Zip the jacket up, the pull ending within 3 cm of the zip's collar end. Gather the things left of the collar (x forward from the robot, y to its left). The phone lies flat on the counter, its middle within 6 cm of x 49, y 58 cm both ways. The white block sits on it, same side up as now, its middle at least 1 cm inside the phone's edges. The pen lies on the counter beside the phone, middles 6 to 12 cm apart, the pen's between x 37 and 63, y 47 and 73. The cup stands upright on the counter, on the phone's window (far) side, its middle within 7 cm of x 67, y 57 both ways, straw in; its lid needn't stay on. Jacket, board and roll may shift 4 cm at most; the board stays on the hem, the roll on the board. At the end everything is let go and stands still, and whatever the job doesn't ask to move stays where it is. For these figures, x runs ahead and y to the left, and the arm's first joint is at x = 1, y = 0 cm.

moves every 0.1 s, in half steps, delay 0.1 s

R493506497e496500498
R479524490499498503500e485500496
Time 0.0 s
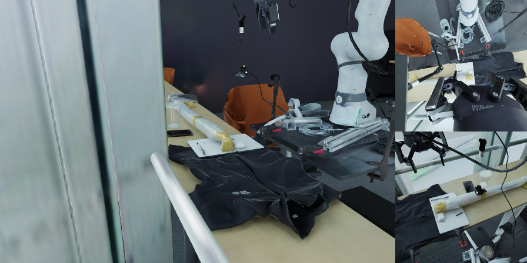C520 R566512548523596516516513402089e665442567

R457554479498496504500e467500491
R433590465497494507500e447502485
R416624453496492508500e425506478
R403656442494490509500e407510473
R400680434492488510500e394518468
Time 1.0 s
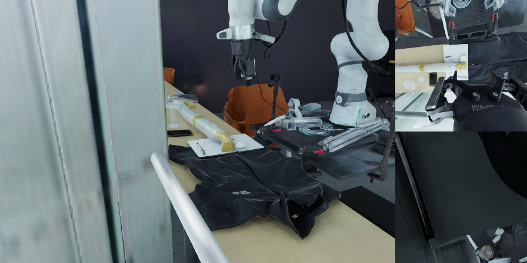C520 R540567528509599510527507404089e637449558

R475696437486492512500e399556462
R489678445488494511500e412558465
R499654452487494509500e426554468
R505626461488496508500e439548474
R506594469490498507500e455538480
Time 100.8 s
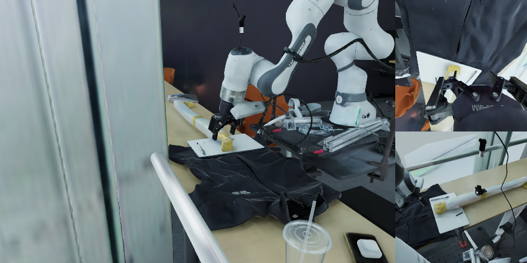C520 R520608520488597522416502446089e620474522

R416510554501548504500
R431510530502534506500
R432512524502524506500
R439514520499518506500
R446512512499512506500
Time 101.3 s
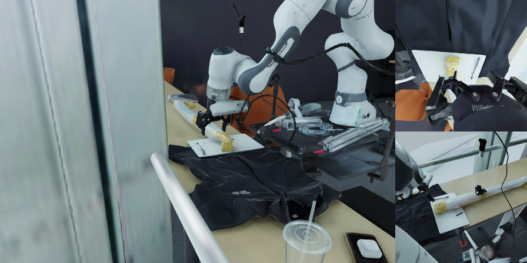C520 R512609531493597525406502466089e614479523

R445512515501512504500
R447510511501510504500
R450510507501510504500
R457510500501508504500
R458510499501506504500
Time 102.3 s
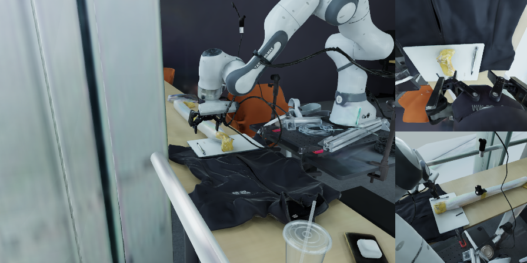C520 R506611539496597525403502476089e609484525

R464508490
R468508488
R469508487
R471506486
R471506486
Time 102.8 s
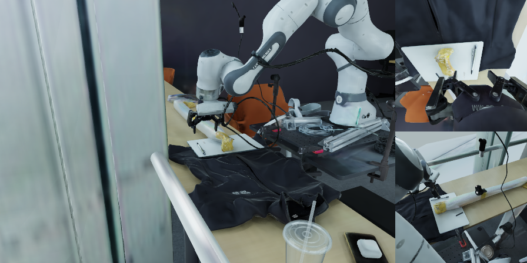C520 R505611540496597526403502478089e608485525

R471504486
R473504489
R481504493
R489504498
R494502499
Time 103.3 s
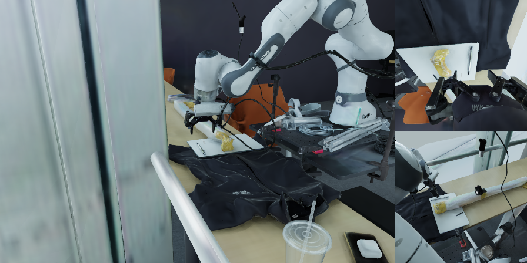C520 R502612538494596526403500478089e607487524

hold
R503496501
R503496501
R504496499
R504498499
R504498499
R504498499
R504498499
R504498499
R504498499
R504498499
R504498499
R504498499
R504498499
R504498499
R503526508497502499460
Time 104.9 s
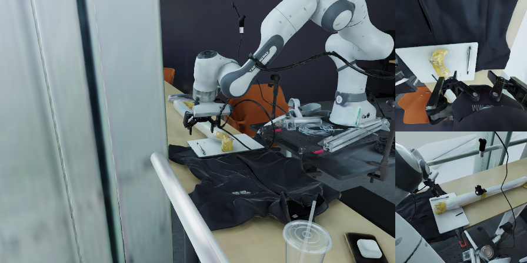C520 R501612538494596526402500478089e606488524

R500556514499504498460
R496572519500506500460
R488578522501504502464
R479578519501502504473
R473570513502500506483
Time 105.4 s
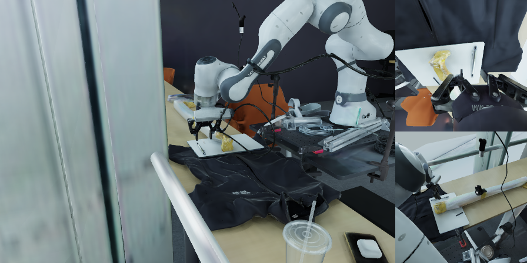C520 R505620541498597525402503482048e605491525

R470560508502498506493
R469544504502498506500
R469534501502498506500
R470524498502498506500
R472520497502498506500
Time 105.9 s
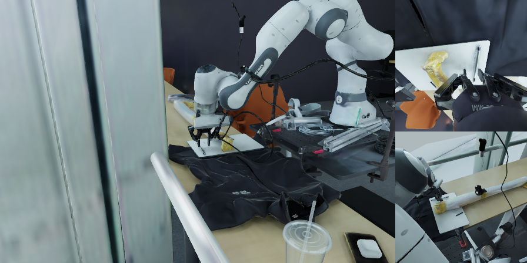C520 R504626543498597525402503482040e602495525

R473520499502498506500
R476520500502498506500
R478520500
R484516501
R490508499499500503460
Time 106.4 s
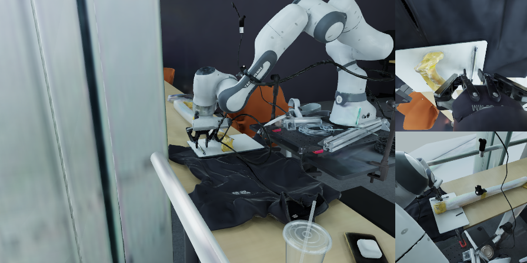C520 R501628543496597526402501481040e602497525

R494500499498500501460
R499496498498500501463
R503498501500500500473
R504498499500500500483
R504498499500500500492
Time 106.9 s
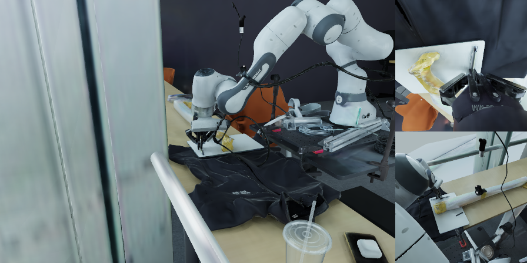C520 R500629543495597525402500481008e601498525

R506498501500500500492
R506498501500500500492
R506498501
R506498501
R506498501
R506498501
R513460487500492500492
R520424472500486500492
R533412449501476497492
R543412435501468497492
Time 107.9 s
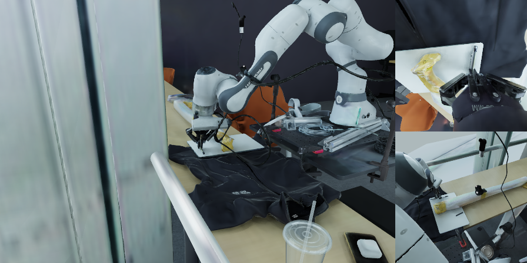C520 R501624539493597524403498478008e604495524

R551426429502462496492
R555438432505460497492
R556446436505458497492
R552450438505458497492
R551454439503456498492
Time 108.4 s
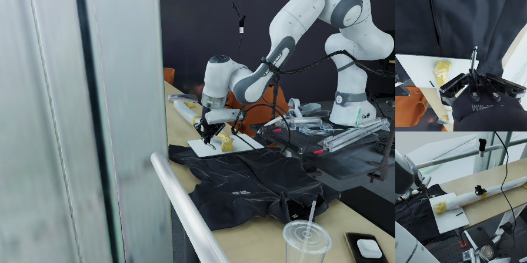C520 R509614522488597522410499457008e612484520

R551456439503452498492
R553462435503448498492
R554468433503444498492
R555474432502440499492
R555478432502438499492
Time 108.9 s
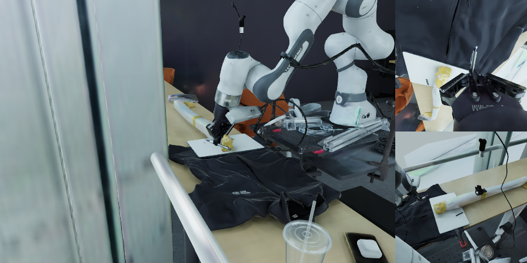C520 R517610507482597518426499432008e620478519

R555480432503438498492
R555480432504438499492
R554478430504438499492
R552480431503440501492
R552480431502440499492
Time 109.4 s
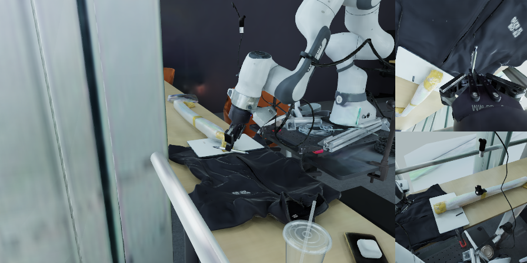C520 R527610491476597510455499411008e625473519

R551480432503438501492
R548480432504438499492
R548480432504438499492
R548482432504438499492
R545482431503440501492
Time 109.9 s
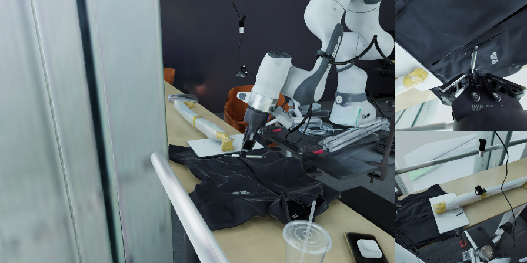C520 R537609475475597501490499401008e627470519

R544484432504440502492
R542484433504440502492
R540484434504438502492
R540486434504438502492
R539486436504438502492
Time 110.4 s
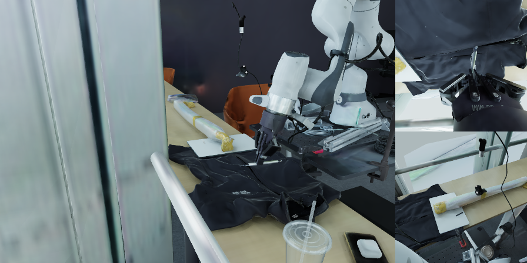C520 R548608459476597492526498403008e629469519

R537486434504440502492
R535486431504440502492
R531486428504440502492
R529486425504438502492
R527490426505438504492
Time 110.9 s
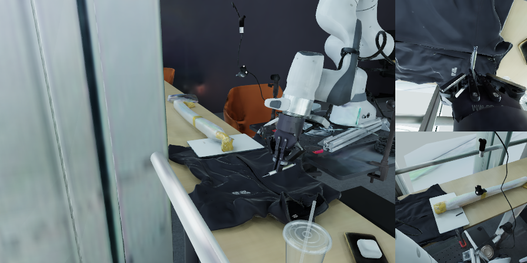C520 R559606444480597483558497419008e628469520

R527492426505440504492
R526498424505440504492
R526504424507440503492
R524508424507440503492
R521514423507440503492
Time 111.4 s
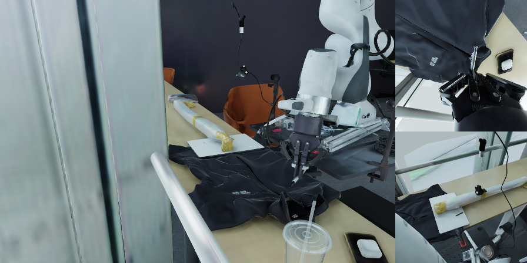C520 R569603429487596475583497445008e626471520

R517516421507440503492
R513524419507448503492
R508532415507456503492
R505536417507464503492
R499548416507476503492
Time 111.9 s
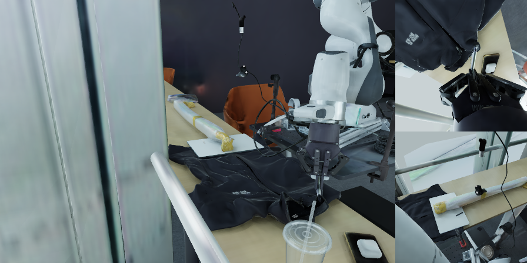C520 R577604414494596473596498472008e622477517

R494556415507484503492
R491562412505490504492
R489574416506492506492
R486582422506496506492
R481586433509498506492
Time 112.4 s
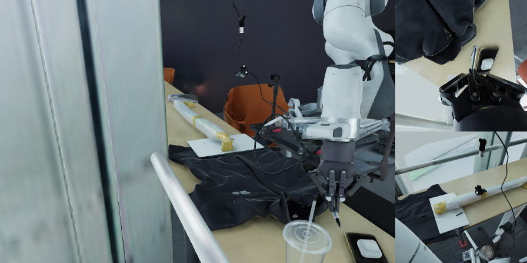C520 R581613399497596472597497478008e621489509

R477586451507498507492
R473578467507500507492
R471566481507500507492
R472556490507500507492
R473546492507500507492
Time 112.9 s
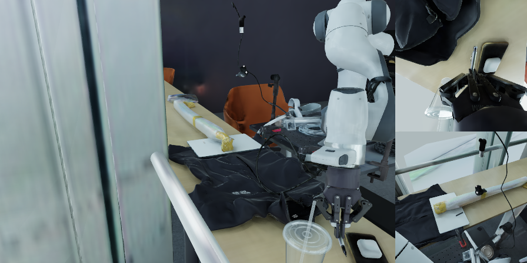C520 R581625393497596472598496478008e621501503

R475540495507500507492
R478536496507500507492
R479534497507500507492
R478534500507500507492
R478534500507498507492
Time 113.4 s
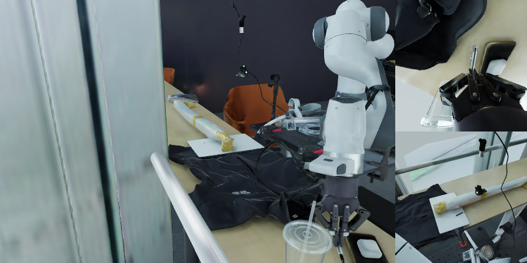C520 R580629392498596472597496478008e621506502

R479530502507498507492
R479526502507498507492
R479522502507498507492
R479518502506498508492
R479516502507498507492
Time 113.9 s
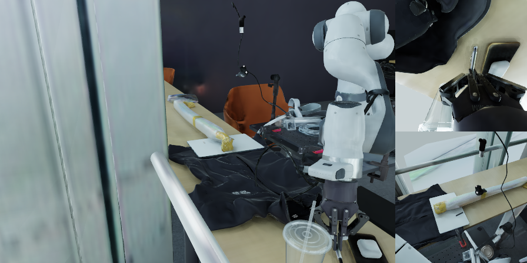C520 R580631392498596472597496478008e621508501

R481514503507498507492
R481514503507498507492
R485514503506500506492
R491510501
R496506501
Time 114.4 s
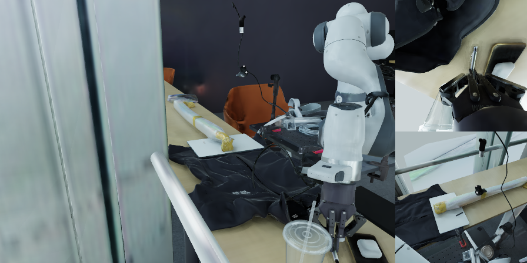C520 R578633392495597475598499478008e621510501

hold
hold
hold
hold
hold
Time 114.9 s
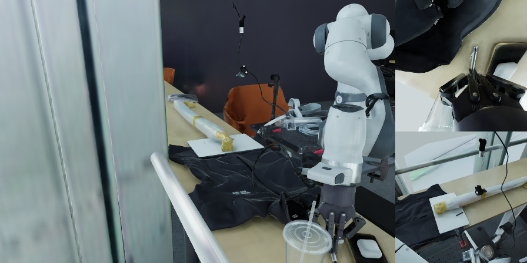C520 R578633392495597475598500478008e621511500

hold
R501498502500500500522
R501498502500500500522
R501498502500500500522
R501498502500500500519
R501498502500500500509
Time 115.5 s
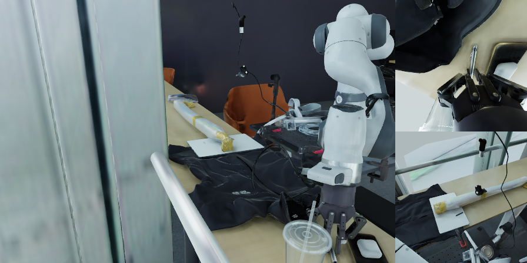C520 R578633392495597475598500478030e621510500

hold
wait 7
R503456505
R504414509
R512382533500500500522
R522368558502498499522
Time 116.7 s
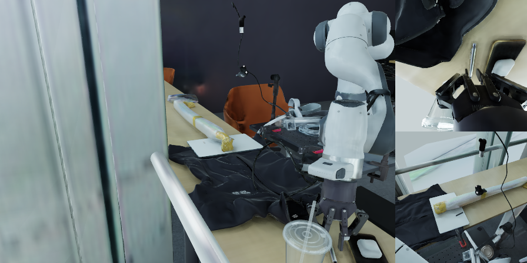C520 R577625391493596474597501478033e622504502

R533370584503498498540
R542376602502500496532
R543398596502500496533
R541418583501500497524
R536442560501498497520
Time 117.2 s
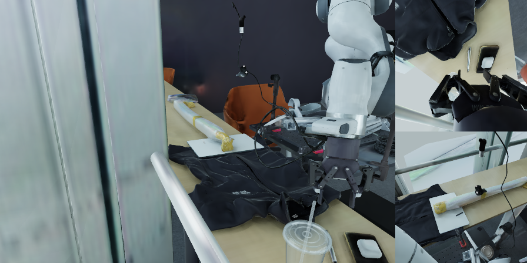C520 R580604403493597476597501478078e624483510

R529460543498498497511
R521478524
R515488512
R510494501493500497500
R508496494493500497500
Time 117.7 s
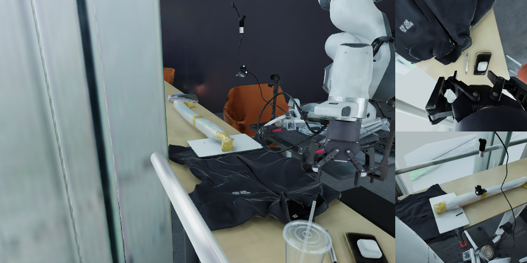C520 R583600410493597477598502478089e626475515

R507496493493500497500
R506494491493500497500
R504494492
R504494495
R503496498
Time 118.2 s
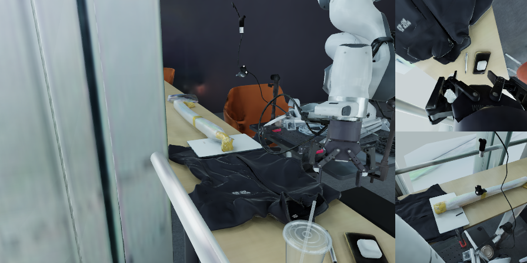C520 R584599409494597475597500477089e626475516

hold
hold
hold
hold
hold
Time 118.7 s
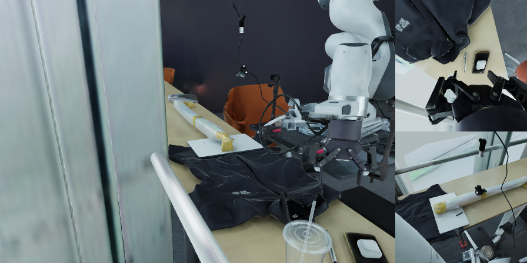C520 R584599409495597474597500478089e626474516

hold
hold
hold
hold
hold
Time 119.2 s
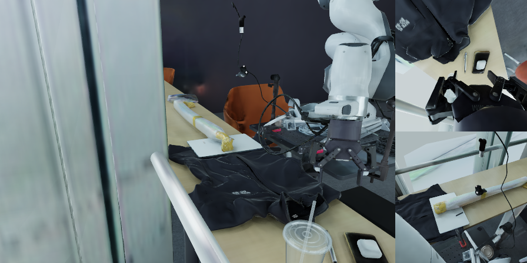C520 R584599409495597474598500478089e626474516

hold
hold
hold
hold
hold
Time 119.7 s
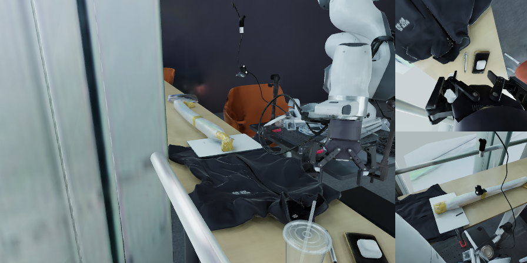C520 R584599409495597474598500478089e626474516

done
